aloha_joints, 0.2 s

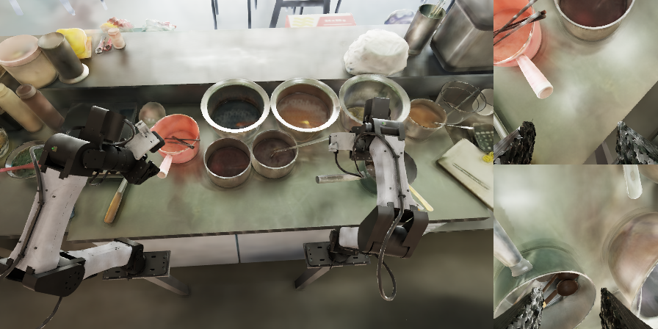R joints -13 74 71 -62 4 -96, 288 -403 199, 40 -16 -90, 91 -9 41, 40. L joints -23 67 91 -87 9 25, 200 222 305, 37 -32 -87, -75 -65 -8, 56. Camera -193 -22 959, 50 -3 -87, -6 -100 0
[-0.393, 1.163, 1.594, -1.511, 0.157, 0.442, 0.59, -0.220, 1.283, 1.232, -1.075, 0.064, -1.683, 0.43]

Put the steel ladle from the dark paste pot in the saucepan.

[-0.393, 1.163, 1.594, -1.511, 0.157, 0.442, 0.59, -0.217, 1.387, 1.244, -0.956, -0.153, -1.944, 0.48]
